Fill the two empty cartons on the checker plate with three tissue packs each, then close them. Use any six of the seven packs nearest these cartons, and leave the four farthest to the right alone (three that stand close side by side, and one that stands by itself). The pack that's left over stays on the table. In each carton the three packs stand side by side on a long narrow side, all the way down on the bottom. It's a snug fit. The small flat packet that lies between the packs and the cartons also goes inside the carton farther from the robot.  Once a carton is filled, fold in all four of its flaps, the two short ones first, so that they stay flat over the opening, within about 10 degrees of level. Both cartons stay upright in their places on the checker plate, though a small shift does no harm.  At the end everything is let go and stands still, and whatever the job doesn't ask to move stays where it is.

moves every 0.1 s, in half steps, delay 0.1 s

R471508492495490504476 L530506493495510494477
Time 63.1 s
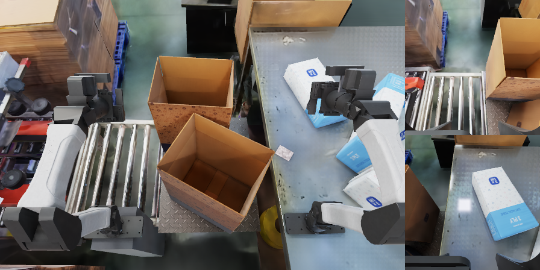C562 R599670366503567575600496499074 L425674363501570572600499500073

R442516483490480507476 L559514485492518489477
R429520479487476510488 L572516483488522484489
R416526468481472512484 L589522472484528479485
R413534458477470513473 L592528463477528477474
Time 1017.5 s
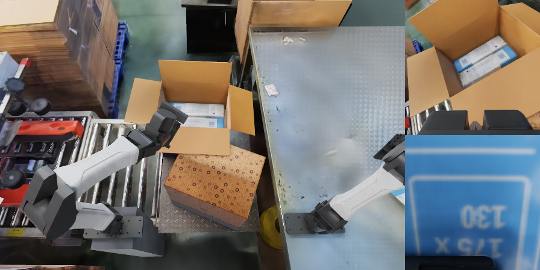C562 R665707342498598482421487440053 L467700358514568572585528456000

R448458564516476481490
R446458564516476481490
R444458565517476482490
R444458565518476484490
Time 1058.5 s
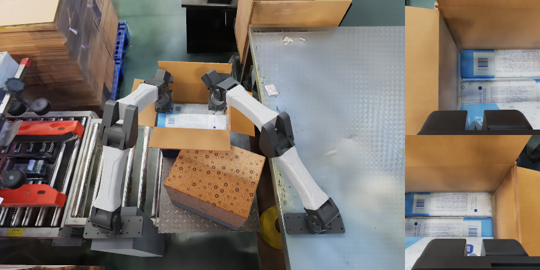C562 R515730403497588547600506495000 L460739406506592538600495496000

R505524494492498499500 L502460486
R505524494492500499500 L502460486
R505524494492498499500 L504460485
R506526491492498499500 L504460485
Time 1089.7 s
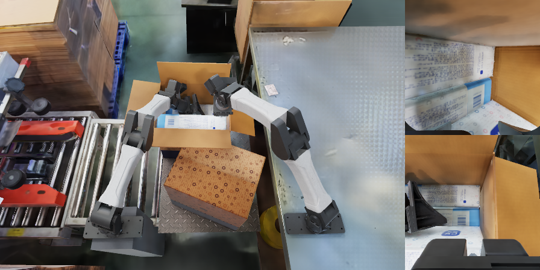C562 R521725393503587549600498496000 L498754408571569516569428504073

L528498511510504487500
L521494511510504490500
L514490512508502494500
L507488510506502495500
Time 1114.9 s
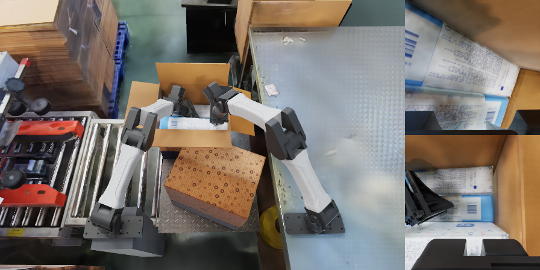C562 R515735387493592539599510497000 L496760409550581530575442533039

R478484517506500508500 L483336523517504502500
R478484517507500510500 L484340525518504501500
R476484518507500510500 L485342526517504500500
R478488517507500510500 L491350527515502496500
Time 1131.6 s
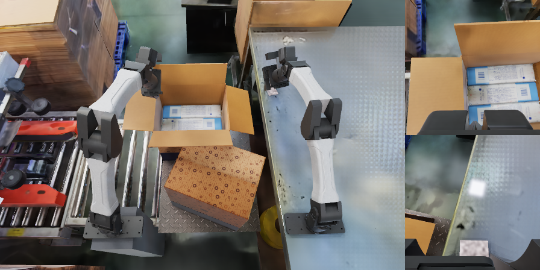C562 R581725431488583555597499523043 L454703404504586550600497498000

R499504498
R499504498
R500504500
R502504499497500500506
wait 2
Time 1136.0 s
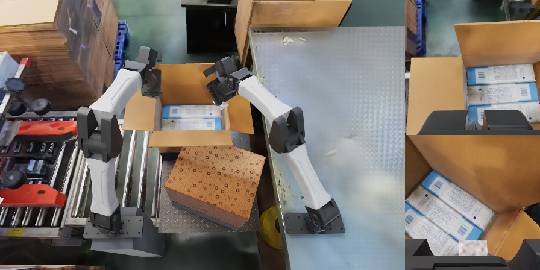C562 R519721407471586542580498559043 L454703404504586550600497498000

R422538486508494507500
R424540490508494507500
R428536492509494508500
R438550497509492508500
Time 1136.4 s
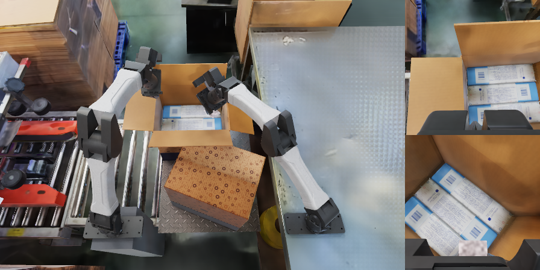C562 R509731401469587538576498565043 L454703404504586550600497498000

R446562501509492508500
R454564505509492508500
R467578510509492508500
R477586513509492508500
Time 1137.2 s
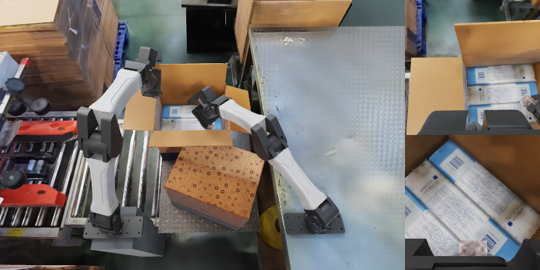C562 R506754399468588536572498569043 L454703404504586550600497498000

R477532520510496513500
R478524517508496511500
R478520514507496510500
R481514514507496510500
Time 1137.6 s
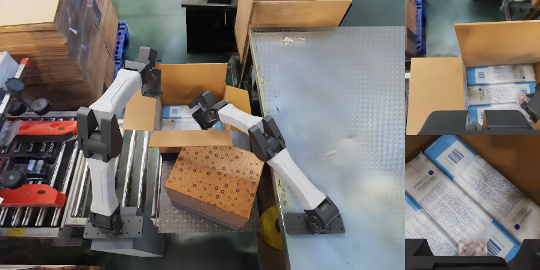C562 R505762399468587536572498570043 L454703404504586550600497498000

R478506517510496510500
R474500522511498512500
R474498522511498512500
R474502519511498512500
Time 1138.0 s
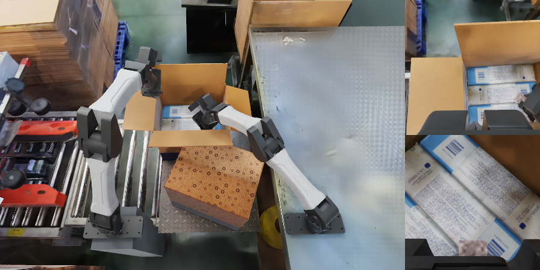C562 R506765399468588536571498570043 L454703404504586550600497498000

R476500518508498511500
R476500518508498511500
R478500517508498511500
R478500514508498511500
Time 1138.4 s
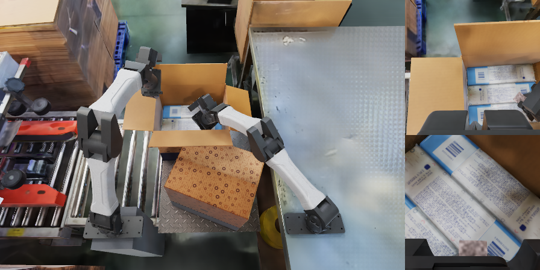C562 R505765399467587536571498570043 L454703404504586550600497498000

R478500514508498511500
R478500514507498510500
R481502512506498508500
R489500506504498505500
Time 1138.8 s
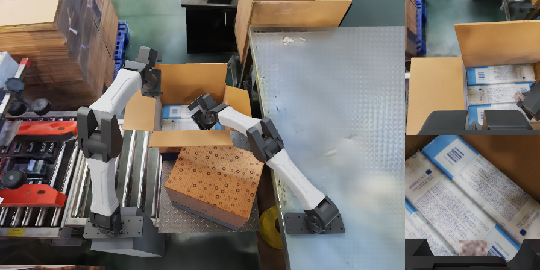C562 R504765400465586538571498570043 L454703404504586550600497498000

R492498506
R492500503
R497500500
R502502496
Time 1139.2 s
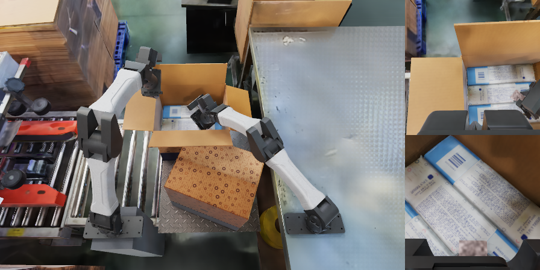C562 R502765402462584539571499571043 L454703404504586550600497498000

R505500496
R505500496
R505502496
R505500496
R505500496
R505500496
R503500498
R503500498
R503498498
R503500498499502498514
R503498498499502498514
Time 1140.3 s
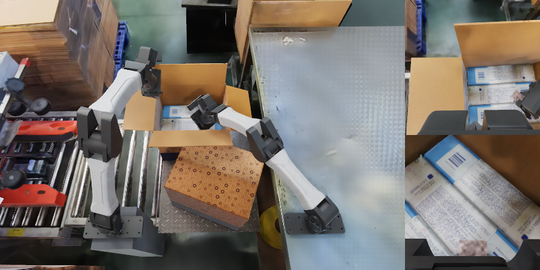C562 R502765402462584539571499571044 L454703404504586550600497498000

R503498498499502498510
R506500498
R504500499
R504498499
R506498501
R506498501
R504498499
R504498499
R504498499
R506498501
R504498499
R504498499
hold
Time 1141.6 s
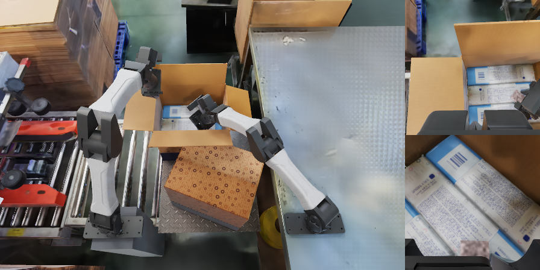C562 R502765401462584539570499571056 L454703404504586550600497498000

hold
hold
R500474500
R500450500
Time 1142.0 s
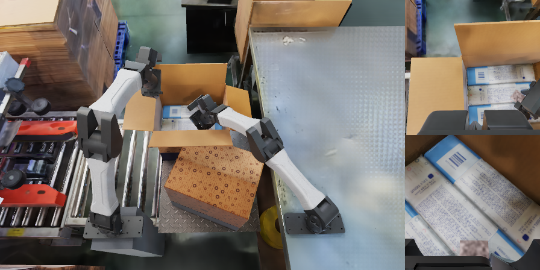C562 R502765401462584539571499571056 L454703404504586550600497498000

R500420500500500500491
R496396501500498503491
R483392510504498509500
R470372523511496514491
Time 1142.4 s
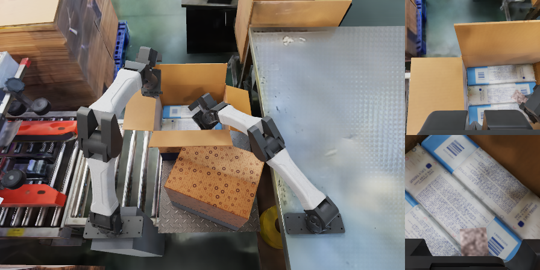C562 R506762398469589534571498570047 L454703404504586550600497498000

R465362529512496516487
R463360531512494516500
R464350532515496516490
R472346529516496518487
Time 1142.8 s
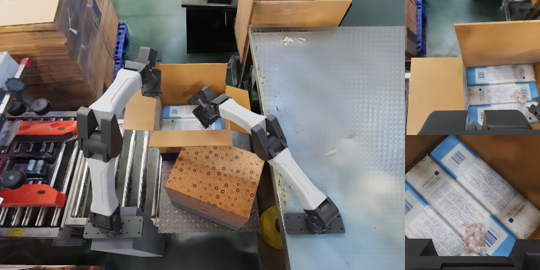C562 R506750398470589533571498570031 L454703404504586550600497498000

R480354523515498516500
R488356524516500518494 L518504524516502501500
R495360529519504518491 L533506547531502501500
R507362530520510520494 L549516568544504502500
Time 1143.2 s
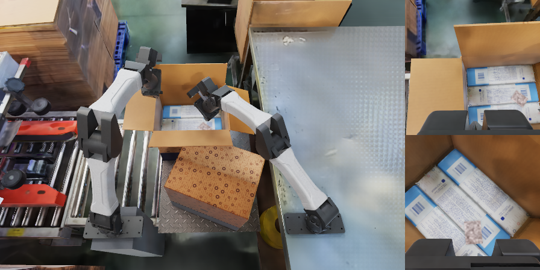C562 R507737397470589534572498570015 L454703405504585552600496497000

R519370528522514519494 L561516577552506503500
R509396531520512520500 L549500568547504502500
R509402536524514522496 L546506568546504501500
R511404534528516524492 L544518567544504499500
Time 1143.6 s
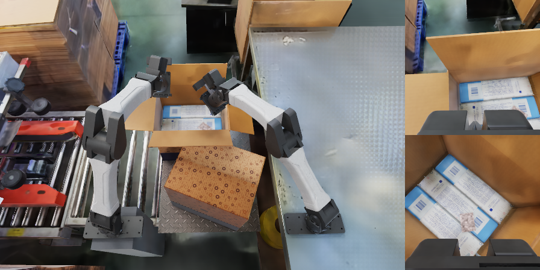C562 R514724396473589538576496564000 L464708413507574567600497493000

R521400527528518524500 L547540565543504500500
R521390531533518527500 L555560559536506501500
R518386537539518531500 L558572557533508500500
R519392536539520531500 L557578552531508501500
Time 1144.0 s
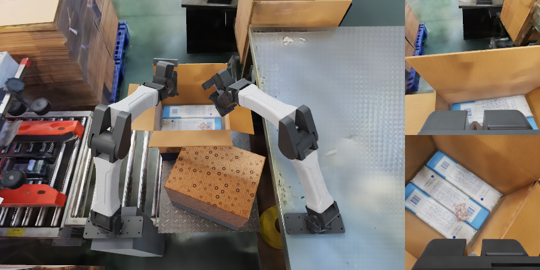C562 R525718390477588541582494557000 L472714421511560579599497489000

R501408542536514528500 L539558538524504502500
R502420536533514527500 L533556540524504502500
R508428527533514527500 L531560541524504502500
R521432511532514526500 L533574547526504501500
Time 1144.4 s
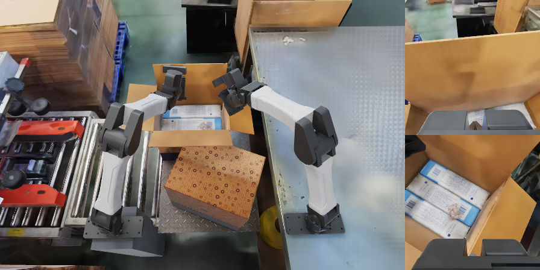C562 R532714387479585548587493550000 L478723426514552585599497486000

R507428525531512524500 L525564533518504501500
R504424532535512526500 L517560532516502501500
R505430529536512528500 L509548538517500500500
R520440510532514526500 L505554546520500500500
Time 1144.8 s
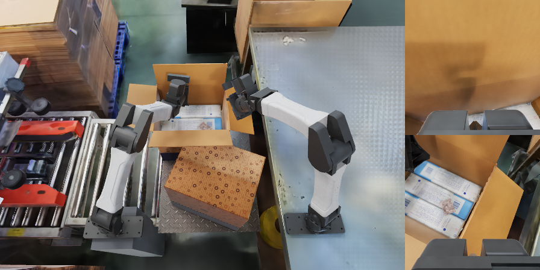C562 R538712383481583553590492544000 L480736428515550585599498484000

R509440521531510524500 L502546536516500501500
R509442521532512526500 L496558528508500504500
R514446512535512526500 L496562531504500505500
R523452500534514525500 L498560537
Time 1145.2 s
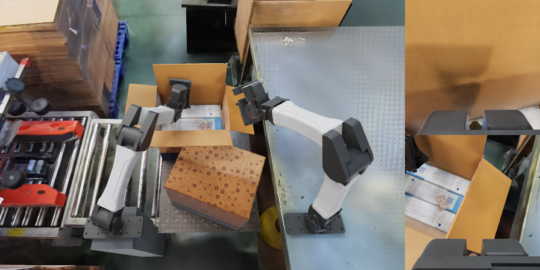C562 R547712376484580557593493536000 L481746433515547587599498484000

R526454498534516525500 L492544536
R524454505538516527500 L483528533504496502500
R517456510535514526500 L481512534506496501500
R498452527531508524500 L477486543512494499500
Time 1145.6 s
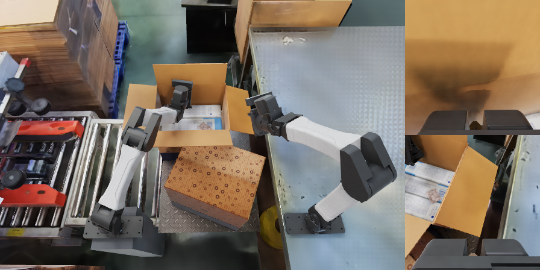C562 R556714367487578561595493529000 L482750437515545588599498484000

R478446547530504523500 L473468551517492500500
R465444554530500523500 L467458563523490497500
R466448548526498521500 L463448571525490496500
R470452543524498519500 L461450575523490497500
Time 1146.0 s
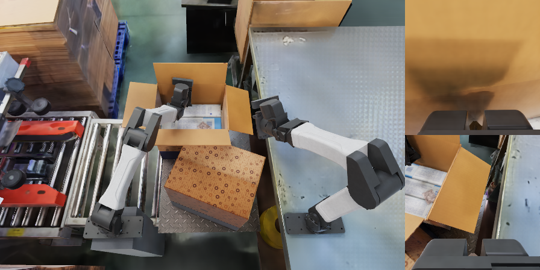C562 R558713367488576564596494525000 L482750439515545588599499484000

R471454542523498517500 L459454579522490499500
R473456538520498517500 L457456583522490499500
R476464531518498514500 L456456581520490497500
R480474523513496510500 L454456578520490497500
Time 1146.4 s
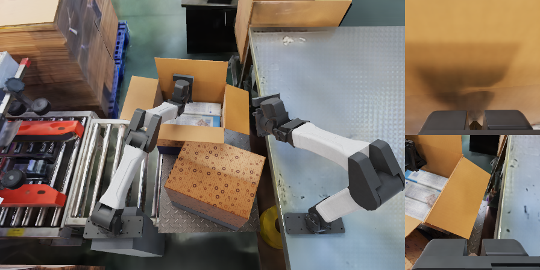C562 R557710370486571569597496525000 L483749445515544589599498484000

R484482515508496507500 L452454576522490499500
R489490508504496505500 L454450565523490497500
R495494504 L458446554523490497500
R497496502 L465464534516492498500
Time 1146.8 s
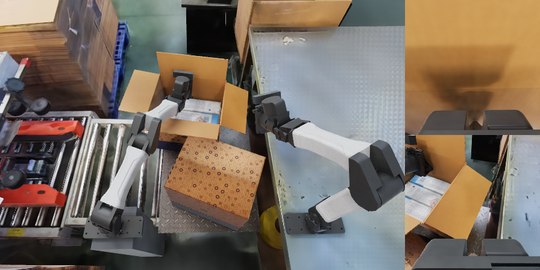C562 R555708372483567572597498525000 L483748450516543589599498484000

L474480525512494499500
L479488519510494500500
L479494509506496501500
L478502501504496502500
L479506496501496502500
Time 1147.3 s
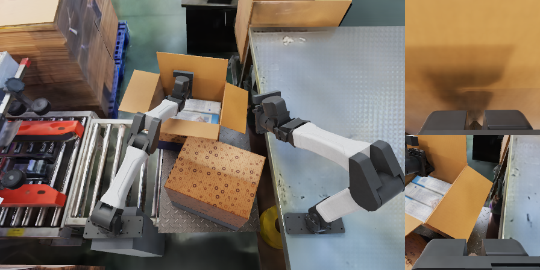C562 R555708372482567572597499526000 L483748450516542589599498484000

L480510490498498504500
L480514487495498504500
L479518486495498504500
L480522483494498505500
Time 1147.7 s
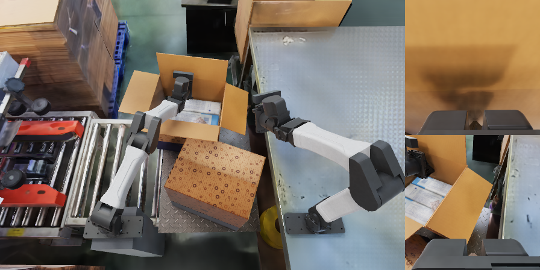C562 R554707372482567572597499526000 L483749449516542589599498483000

L481522482494498505500
L486504491
L488484501
L490472507
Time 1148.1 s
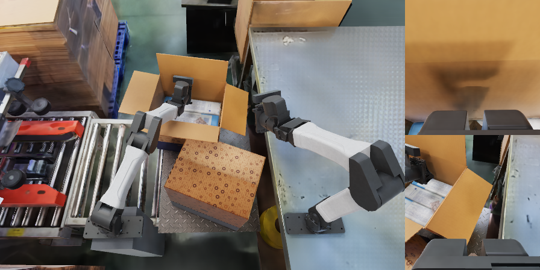C562 R554707372482567572597499526000 L482755445515547587599499483000

L492472509
L492472509
L492472509
L492470509
L494468512
L495468514507498500500
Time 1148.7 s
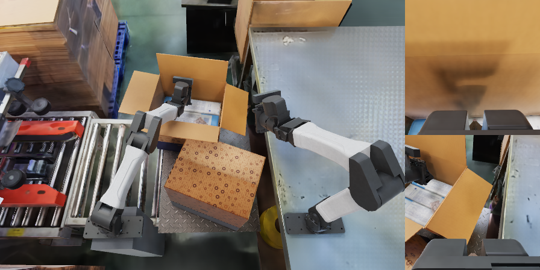C562 R554707372482567572597499526000 L481755445515548586599499484000

L497474512
L499488506
hold
L500508497
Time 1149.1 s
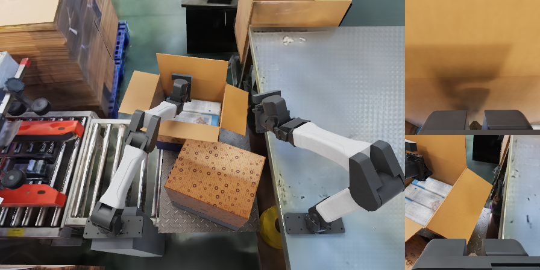C562 R554707372482567572597499526000 L481751447514545588599499484000

L500508497
L500508497
L500508497
L500508497
L500508497
L500508497
L500508497
L500508497
R498502501 L497484480
R498504504 L495460461
R498506504 L495444456
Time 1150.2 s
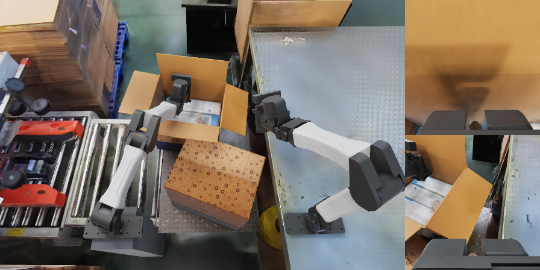C562 R554708372482567572597499526000 L480752444514547587599500485000

R498506504 L502404473508502497500
R498506504 L503378488514502495500
R498506504 L503378488514502495500
R498506504 L497386482511502494500
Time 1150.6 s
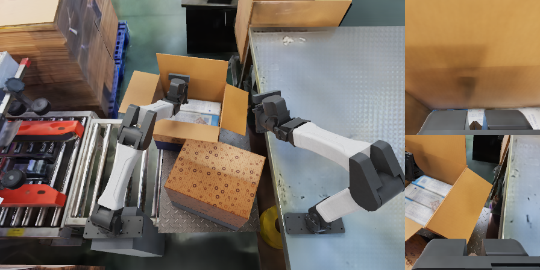C562 R554707372482567572597499526000 L477742438513549586599501485000

R500506503 L486402475508502497500
R500506503 L481420469
R500506503 L466434465500500500500
R498506504 L449442463
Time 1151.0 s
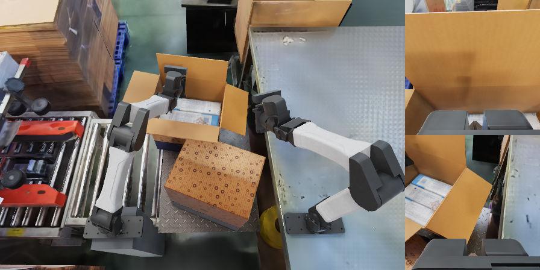C562 R555708372482567572597499526000 L475724434514545588599500485000

R498504504 L441450462497498500500
L431460459496498498500
R498496504 L430466458496498498500
R498496504 L436476456494500499500
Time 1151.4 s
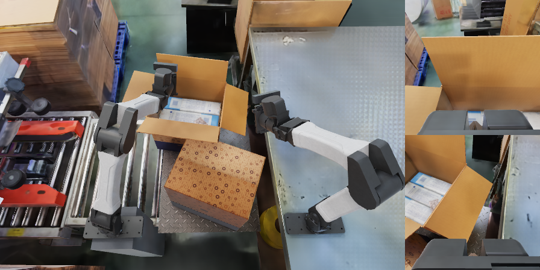C562 R555709372482568571597498526000 L465717429509545589599501489000

R490512503498508507500 L438480454496500498500
R481526502494514512500 L438484452496502498500
R474538499490520517500 L441486452496502498500
R472544496489524521500 L439486453498502497500
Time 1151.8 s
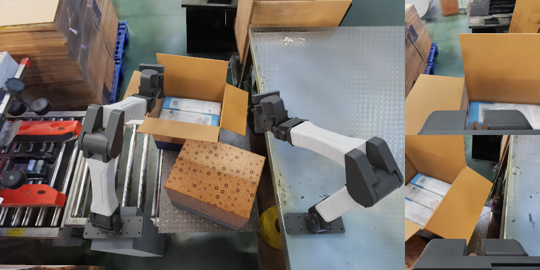C562 R554711373483569571597501523000 L452714422505548588600502494000

R468542494490526523500 L441486452500502497500
R465540494490526523500 L445490451500502497500
R466544491491528522500 L447492450502502496500
R468546491491530522500 L447494450504500495500
